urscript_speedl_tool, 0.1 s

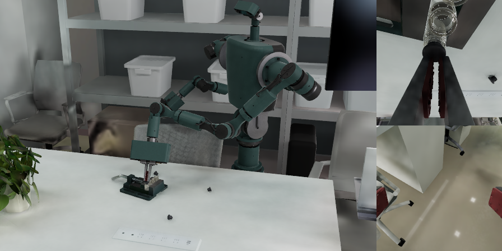R -159 759 2249, -74 63 -24, -30 1 95, 86. L -163 790 1560, -12 89 -44, 97 1 -24, 3. Camera 870, 0 34 94, 100 0 0

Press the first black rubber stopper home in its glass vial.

speedl(in_tool([0.000, 0.000, 0.000, 0.00, 0.00, 0.00]), a=5) # right
rq_move(0) # right
speedl(in_tool([0.007, -0.001, 0.010, 0.00, 0.00, 0.00]), a=5) # left
rq_move(247) # left
